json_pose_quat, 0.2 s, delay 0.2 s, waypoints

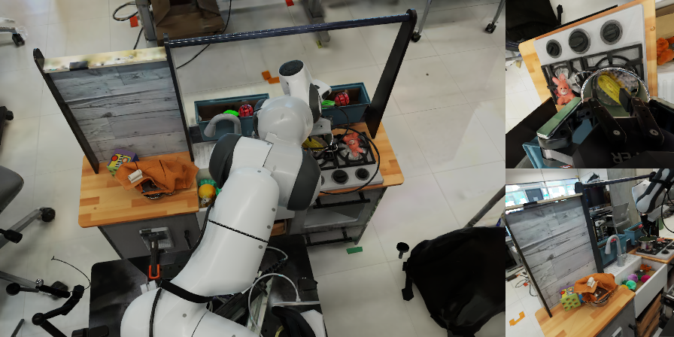R 680 -387 135, -2 -32 -95, 19 93 -32, 42. Camera -139 -80 1271, 53 -6 -84, -12 -99 0
{"arm": {"position": [0.680, -0.387, 0.135], "rotation": [0.008, 0.096, 0.982, -0.163], "gripper": 0.042}}

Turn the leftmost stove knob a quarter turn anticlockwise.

{"arm": {"position": [0.651, -0.380, 0.134], "rotation": [0.012, 0.278, 0.956, -0.094], "gripper": 0.036}}
